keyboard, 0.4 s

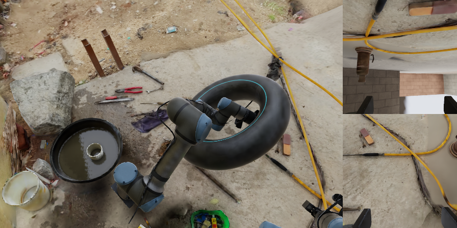R 541 966 201, 36 87 34, 70 -1 -72, 88. L 561 1258 742, 88 34 -33, 34 1 94, 88. Camera 1523, 0 83 56, 100 0 0

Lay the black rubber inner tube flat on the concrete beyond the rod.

L> d2 f14 s18 i1 e2 j1
